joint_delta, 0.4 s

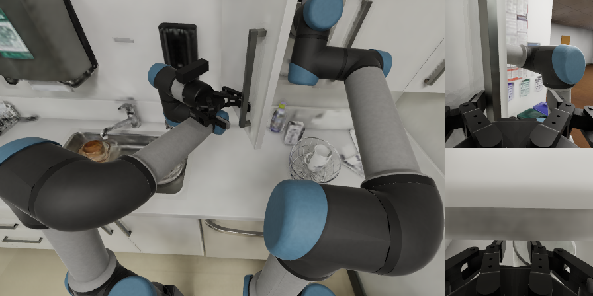R joints -187 -82 71 -143 -84 -3, 725 -180 651, 90 0 -44, 0 -100 0, 31. L joints -203 -77 92 -197 -194 -1, 339 -6 584, -60 -80 -1, -80 60 0, 79. Camera -52 27 897, 67 0 -74, 3 -100 3

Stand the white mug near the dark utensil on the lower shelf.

R490438533530509496501 L500500500500500500499
